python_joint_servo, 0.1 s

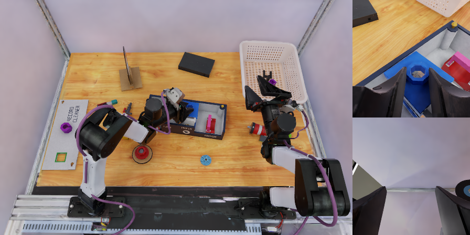R joints 1 74 18 67 -5 107, 370 -252 270, 98 10 18, 14 30 -94, 71. L joints -35 115 46 62 18 -2, 382 -29 100, 59 -80 -12, -79 -60 8, 32. Camera -171 17 974, 50 1 -87, 1 -100 0
right.servo_j([0.014, 1.295, 0.317, 1.173, -0.090, 1.872])
right.gripper.move(0.071)
left.servo_j([-0.613, 2.002, 0.801, 1.083, 0.321, -0.042])
left.gripper.move(0.032)

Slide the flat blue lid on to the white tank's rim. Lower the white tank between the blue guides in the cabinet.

left.servo_j([-0.615, 1.996, 0.798, 1.077, 0.329, -0.036])
left.gripper.move(0.000)
